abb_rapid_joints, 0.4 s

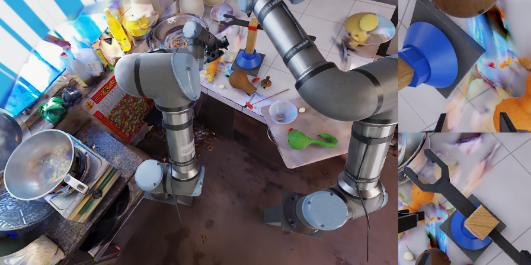R joints -58 -122 -53 -75 90 -2, 752 0 364, 29 19 -94, 54 -84 0, 88. L joints -84 -118 -101 -22 68 153, 734 155 146, 49 -32 -81, -31 81 -50, 56. Camera -108 3 973, 38 19 -91, 21 -97 -11
T_ROB_R: MoveAbsJ [-58.1,-121.7,-52.8,-75.1,90.3,-1.6], vmax, fine, tool0;
T_ROB_R: g_MoveTo 87.6;
T_ROB_L: MoveAbsJ [-84.0,-117.8,-100.9,-22.0,68.5,153.4], vmax, fine, tool0;
T_ROB_L: g_MoveTo 55.9;

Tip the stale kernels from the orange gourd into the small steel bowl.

T_ROB_L: MoveAbsJ [-84.7,-120.1,-92.5,-41.6,75.6,167.3], vmax, fine, tool0;
T_ROB_L: g_MoveTo 55.6;
